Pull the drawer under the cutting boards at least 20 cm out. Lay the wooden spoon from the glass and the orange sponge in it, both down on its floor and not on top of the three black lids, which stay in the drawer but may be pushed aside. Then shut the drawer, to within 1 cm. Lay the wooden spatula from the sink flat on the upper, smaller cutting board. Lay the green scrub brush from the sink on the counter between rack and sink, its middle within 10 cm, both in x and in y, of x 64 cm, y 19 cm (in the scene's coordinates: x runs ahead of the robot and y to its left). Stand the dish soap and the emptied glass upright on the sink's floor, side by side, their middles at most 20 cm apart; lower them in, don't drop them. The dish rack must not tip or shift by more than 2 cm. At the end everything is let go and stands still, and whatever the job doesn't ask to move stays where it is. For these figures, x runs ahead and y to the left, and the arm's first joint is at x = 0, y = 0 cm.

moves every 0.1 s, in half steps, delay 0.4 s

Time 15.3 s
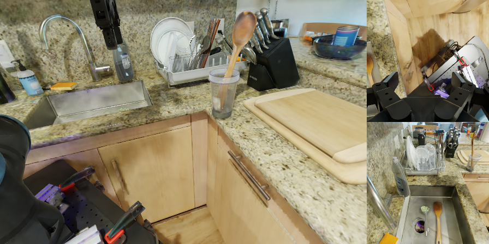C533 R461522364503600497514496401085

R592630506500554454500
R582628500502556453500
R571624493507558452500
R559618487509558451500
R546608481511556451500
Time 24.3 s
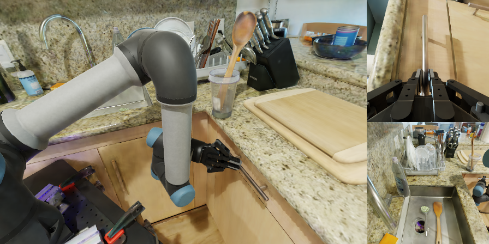C533 R537611353592519465477597493012

R448500484483500555490
R447502483484500552490
R447502483486500544490
R447502483488500538490
R447504483490500532490
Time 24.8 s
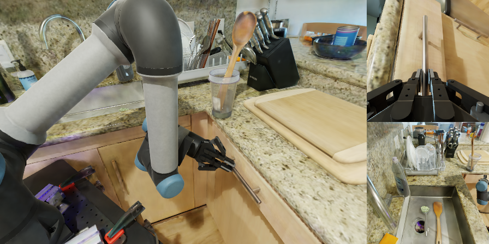C533 R531611351583540462451586484012

R447504483491500529490
R447504483493500521490
R447504483495500517490
R447504483496500513490
R448504484496500511490
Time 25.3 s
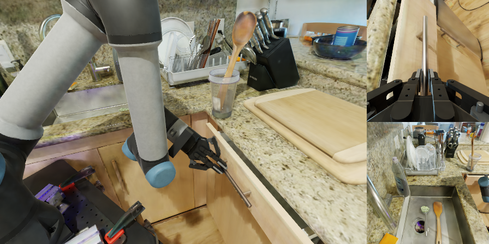C533 R524611349573554459434572479012

R447506483497500510490
R447506483497500510490
R447506483497500510490
R448506484497500510490
R447506483497500510490
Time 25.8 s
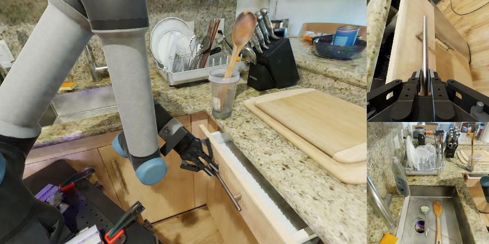C533 R517611347569559457429567477012

R447506483497500510490
R445506483497500510490
R447506483497500510490
R447506483497500510490
R447506483497500510490
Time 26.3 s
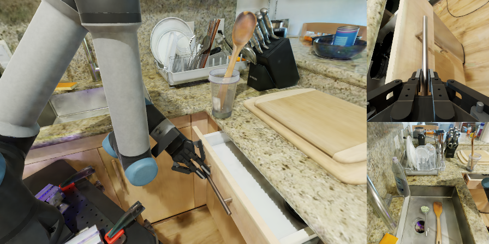C533 R510611345567561457427564476012

R445506483497500510490
R447506483497500510490
R447506483497500510490
R447506483497500510490
R447506483496500511490
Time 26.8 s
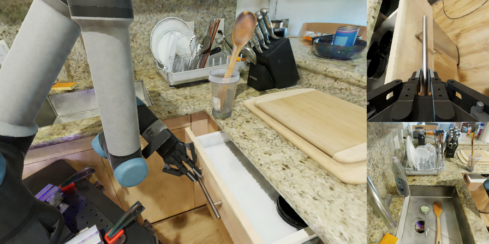C533 R503611342565562456425561476012

R445506483496500511490
R445506483496500511490
R445506483497500510490
R445506483497500510490
R447506483497500510490
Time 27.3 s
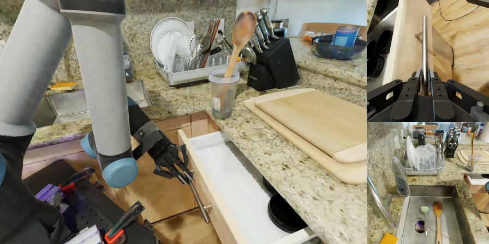C533 R497611340563564455423559475012

R447506483497500510490
R447506483497500510490
R445506483497500510490
R445506483497500510490
R448506484497500510490
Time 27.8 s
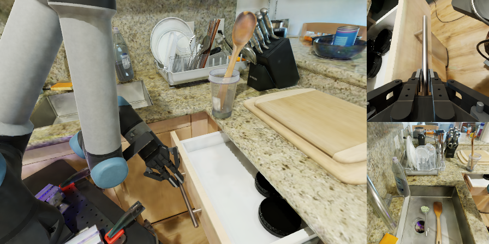C533 R490611338560566455421555475012

R454506486497500510490
R464506489498500508490
R473506492498500506490
R481506494498500506514
R487506496499500504509
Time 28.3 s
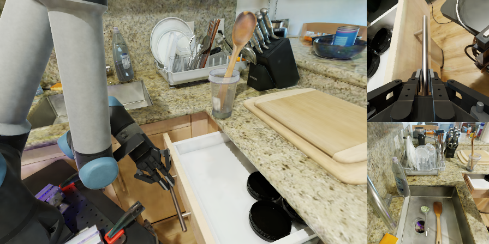C533 R483611336558567454419553474012

R489506496499500504509
R490506497499500504509
R485498502499500504508
R481490507
R479482512
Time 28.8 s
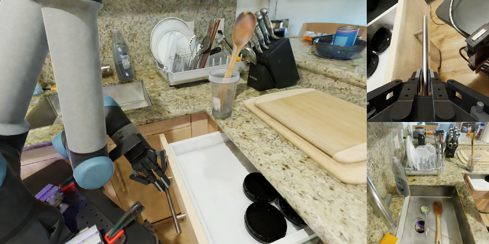C533 R480611335557567453418551474012

R476474517
R478466518
R480462517
R483456514
R489454509
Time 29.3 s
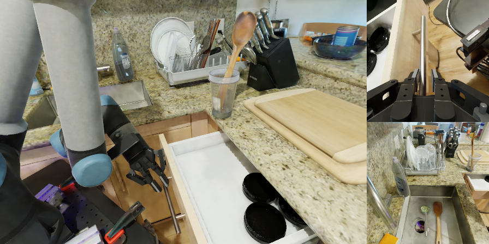C533 R478610335556568453417550474021

R492452506501498498525
R494450505501498498525
R495450503501500498525
R497450501501500498525
R497454501501500498516
